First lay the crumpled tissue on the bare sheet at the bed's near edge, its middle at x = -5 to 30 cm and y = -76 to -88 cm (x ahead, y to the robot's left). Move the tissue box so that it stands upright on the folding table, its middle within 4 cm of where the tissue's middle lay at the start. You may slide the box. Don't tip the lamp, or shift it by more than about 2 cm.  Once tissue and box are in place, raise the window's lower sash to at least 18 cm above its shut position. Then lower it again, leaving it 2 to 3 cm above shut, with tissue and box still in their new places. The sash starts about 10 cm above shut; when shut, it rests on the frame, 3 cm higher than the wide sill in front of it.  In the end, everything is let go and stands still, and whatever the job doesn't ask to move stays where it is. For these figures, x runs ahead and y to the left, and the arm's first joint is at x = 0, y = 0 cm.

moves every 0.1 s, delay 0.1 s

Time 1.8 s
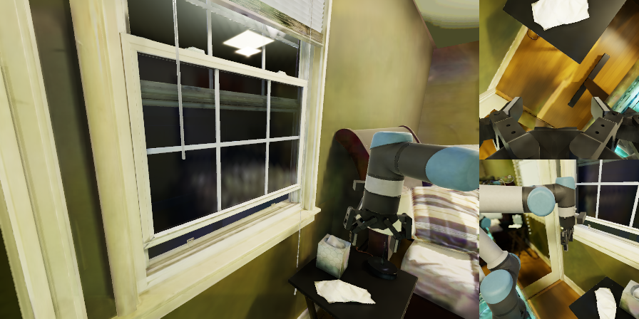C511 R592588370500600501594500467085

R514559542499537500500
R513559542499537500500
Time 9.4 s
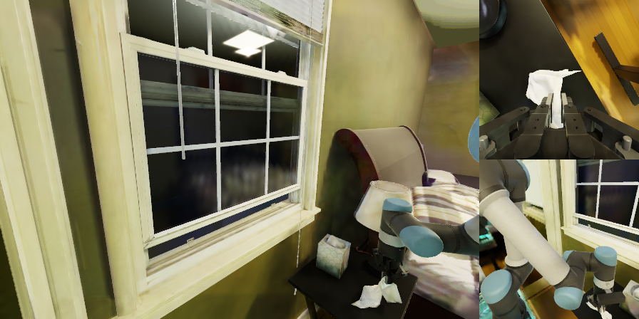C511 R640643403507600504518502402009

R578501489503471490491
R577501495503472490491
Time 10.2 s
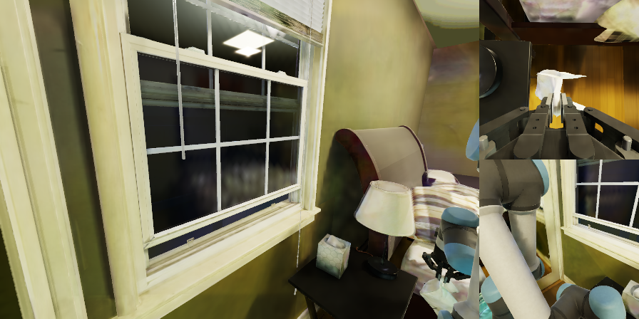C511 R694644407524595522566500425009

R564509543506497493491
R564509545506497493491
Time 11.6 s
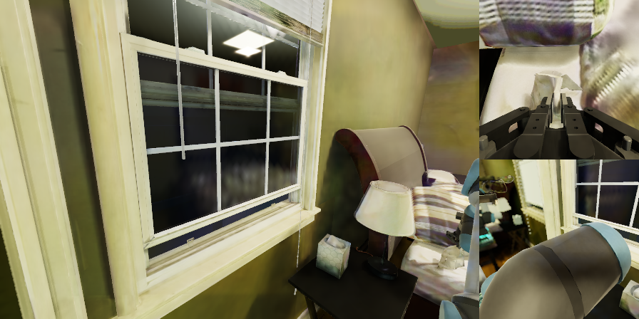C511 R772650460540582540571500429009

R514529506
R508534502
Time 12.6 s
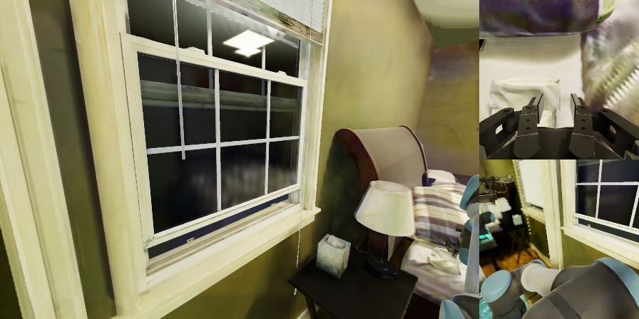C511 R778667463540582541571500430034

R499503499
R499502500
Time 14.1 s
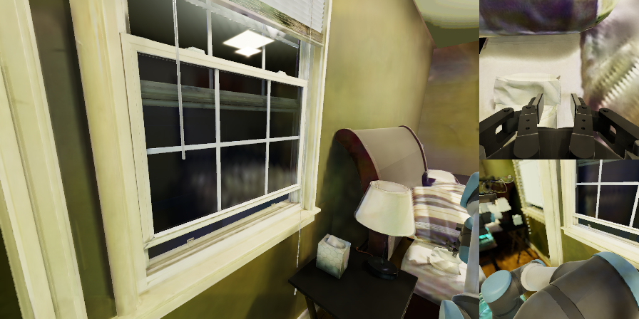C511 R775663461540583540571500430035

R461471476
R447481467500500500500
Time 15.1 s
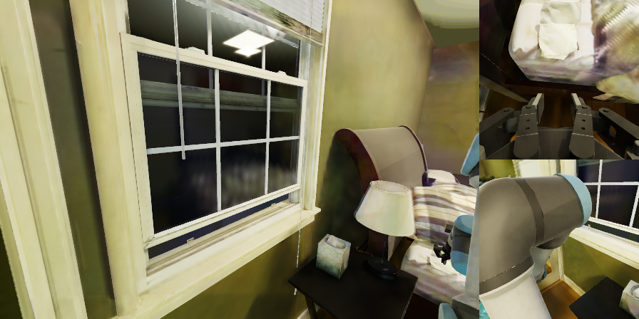C511 R725649429536585538573500431035

R437479459499492501500
R437479460499492501500
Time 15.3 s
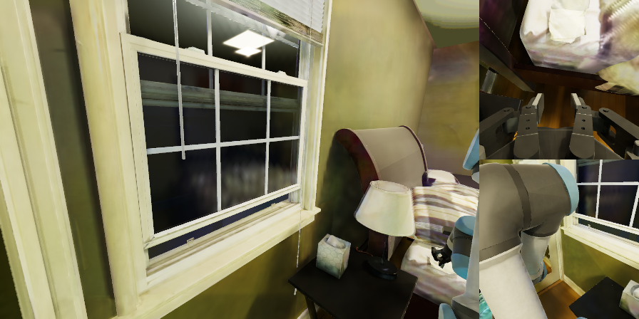C511 R714646421533586539576500436035

R437479460498491501500
R437481464498491501500
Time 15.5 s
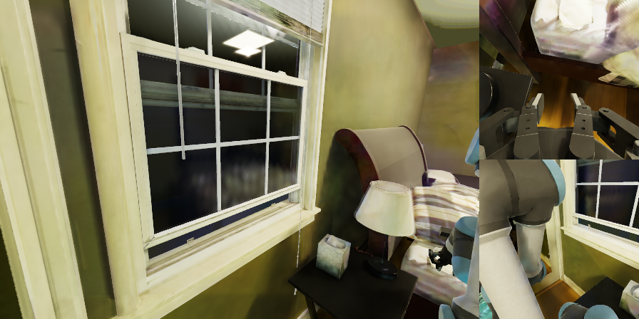C511 R702643414530587539579500439035

R437481467499491501500
R437482480500491500500
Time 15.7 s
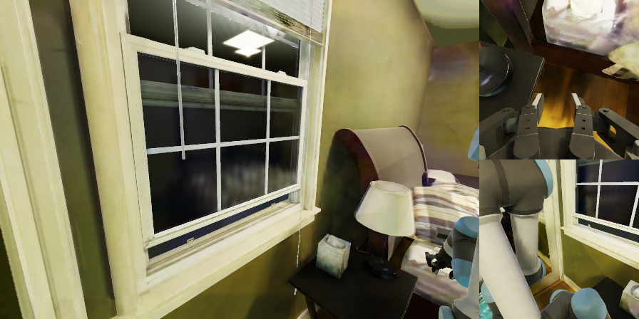C511 R691640407527588540583500444035

R436483490500490499500
R436484507502489496500
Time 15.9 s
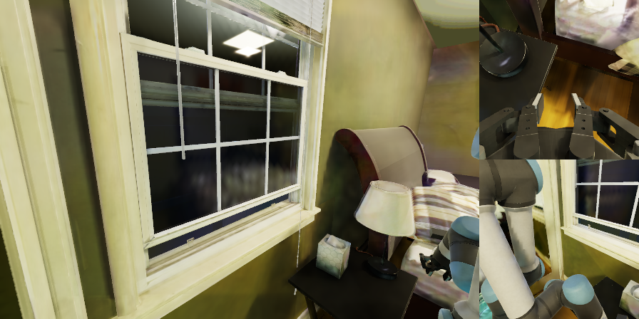C511 R680637404525588541586500449035

R437485516504489494500
R437486531505488492500
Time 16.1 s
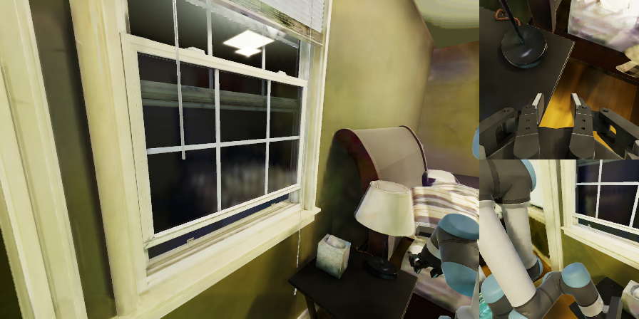C511 R668635405524587543589498455035

R437488538505488492500
R437488545505488492500
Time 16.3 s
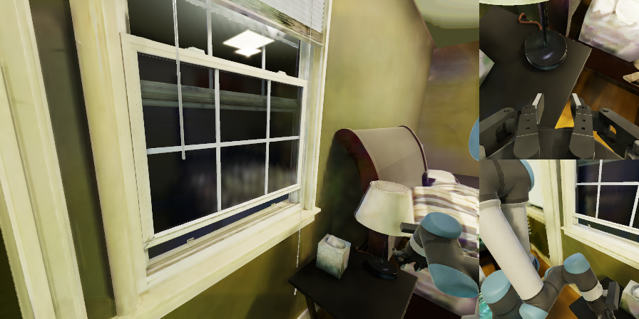C511 R657633410525585547592495461035

R437488545505489492500
R437487546505489492500
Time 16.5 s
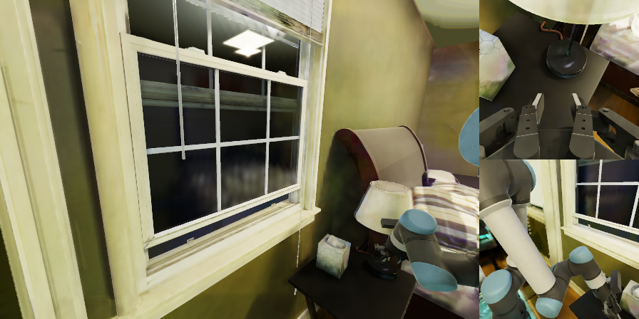C511 R645631418525582552594491468035

R437488546505489492500
R443489542505489493500
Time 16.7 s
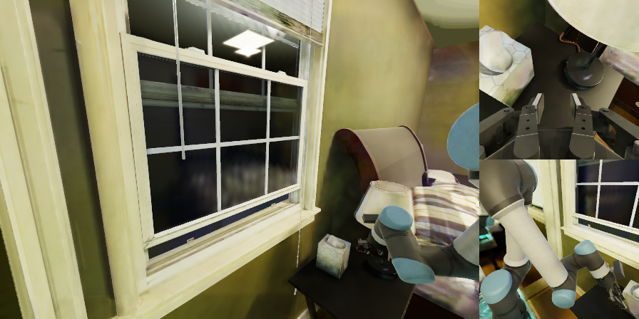C511 R634629426526579555596487475035

R449490538504490494500
R465492526503493496500
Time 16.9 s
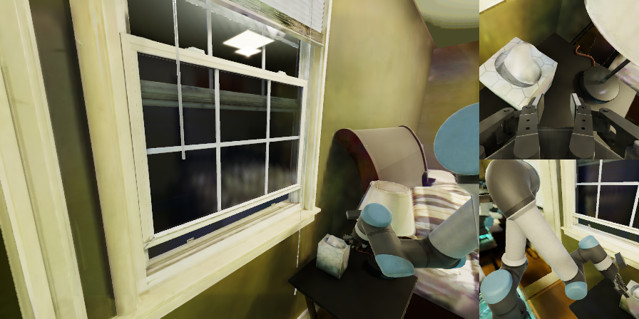C511 R624627434525577559597483481035

R476494518502496497500
R490497508
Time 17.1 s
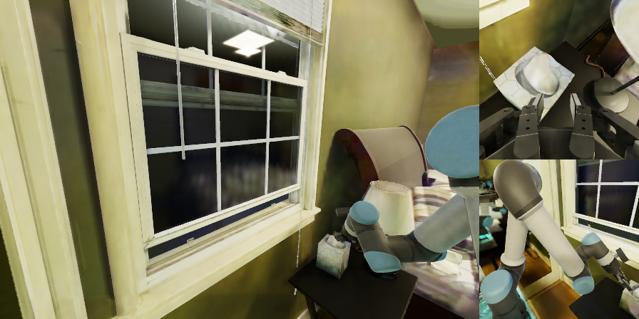C511 R618626438524575561597481485035

R495498505
R500498501
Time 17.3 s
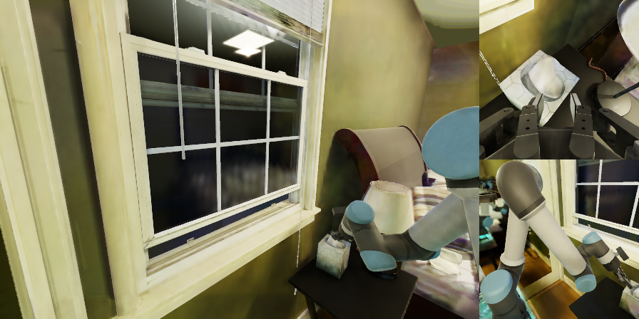C511 R616626439525575562597480485035

R500498501
R500498501
R500498501
R500498501
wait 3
R500499507
R500500513
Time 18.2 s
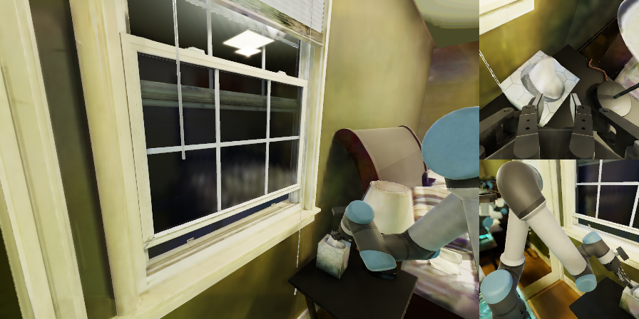C511 R616626440525574562597480485035

R499503530
R499506542500501500500
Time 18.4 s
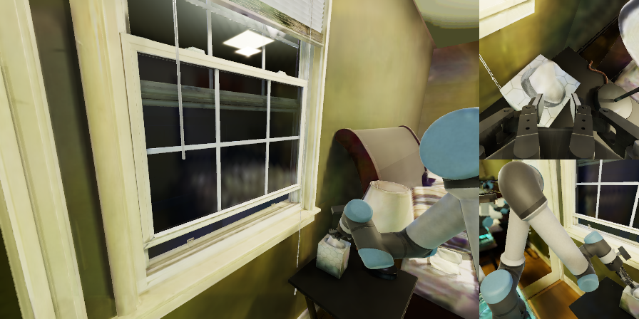C511 R615625443525574563597480485035

R498508554
R499508556500502500500
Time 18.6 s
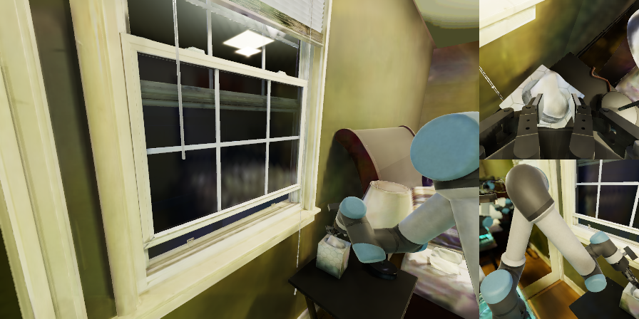C511 R615626451525574563597480485035

R499509557
R499510556499502500500
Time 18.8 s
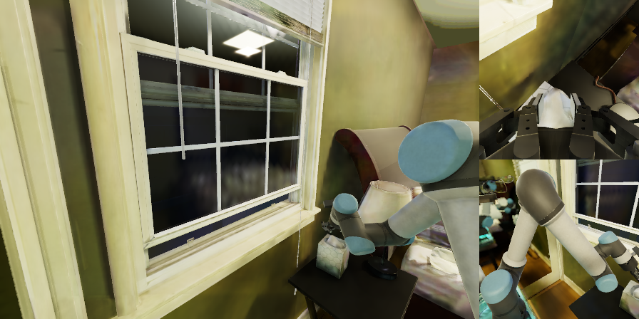C511 R615627461525574563597481484035

R499514543
R500517531499502500500
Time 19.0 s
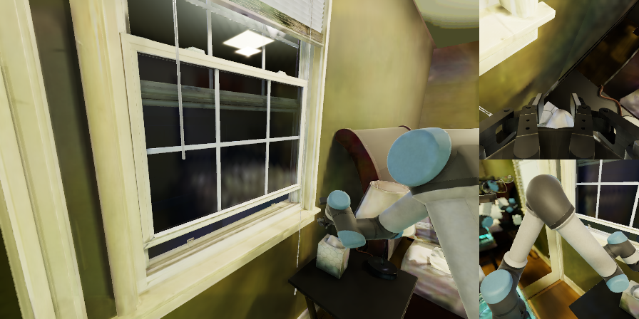C511 R614628471526574562597481483035

R501522514
R501524508
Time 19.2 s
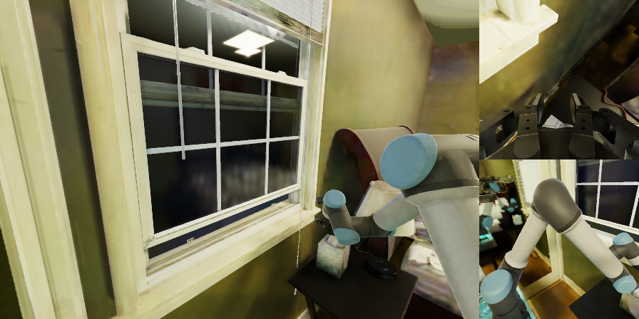C511 R614631476526574562596481482035

R500528501
R500529500
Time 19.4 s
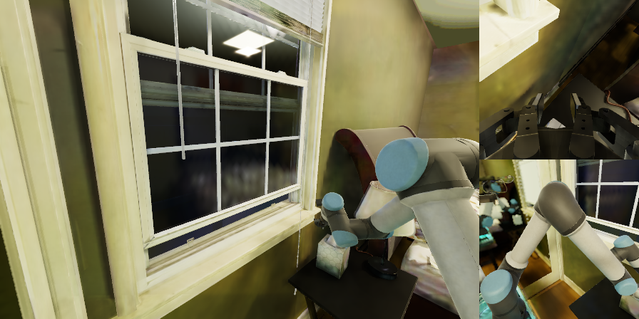C511 R614635477527574562596481482035

R500525496
R500521493
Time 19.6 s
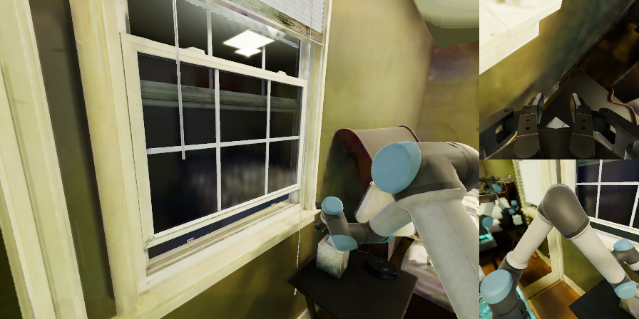C511 R614639477527574562596481481035

R501513487
R502509482499502500500
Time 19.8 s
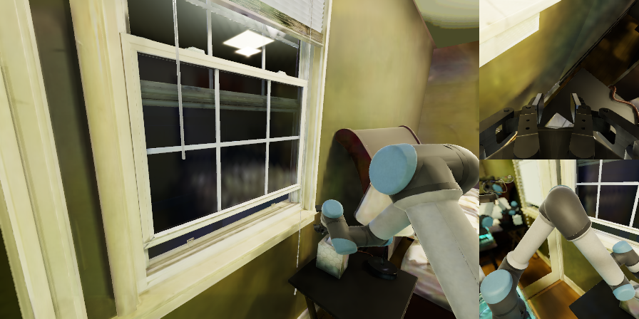C511 R614642476527574562596481481035

R504504473499505500500
R505502468500508500500
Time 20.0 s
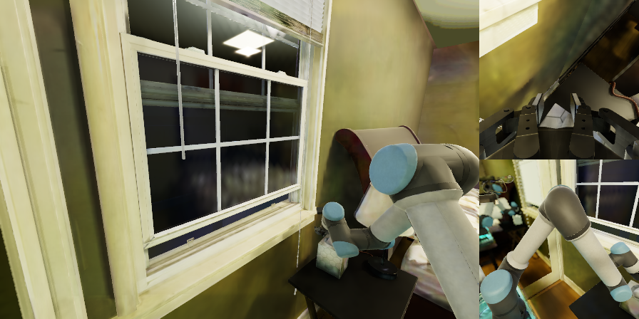C511 R615643473528574561596481480035

R505501464500510500500
R503501464500510500500
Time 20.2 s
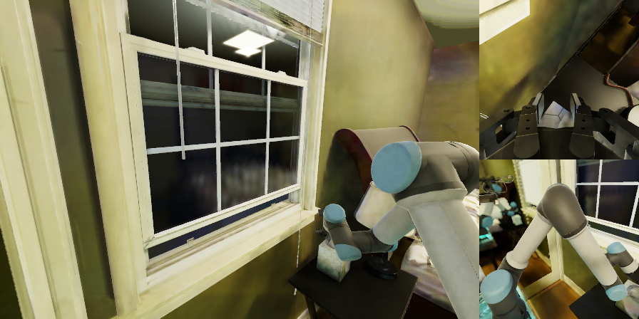C511 R616643467531574560595481475035

R502501464499510500500
R501501463500509500500
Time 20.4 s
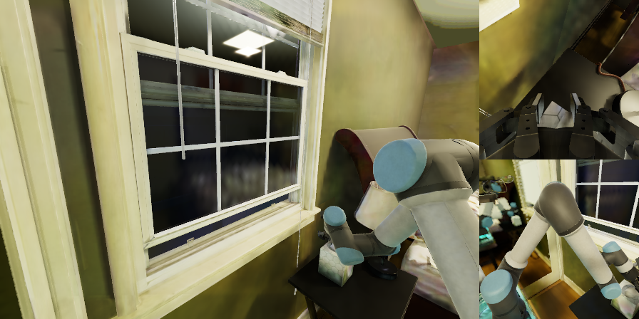C511 R616643461535574558593481469035

R501500463500509500500
R500500463500509500500
